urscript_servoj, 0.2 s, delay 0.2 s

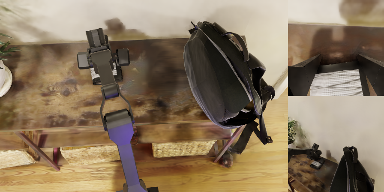R joints 10 135 103 -27 6 8, 562 78 336, 52 -1 -85, -1 -100 1, 79. Camera -124 -3 1530, 40 -4 -92, -10 -100 0
servoj([0.1688, 2.3524, 1.7923, -0.4737, 0.1022, 0.1476])
rq_move(21)

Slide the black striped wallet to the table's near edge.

servoj([0.1789, 2.2968, 1.7112, -0.5087, 0.0988, 0.1651])
rq_move(22)
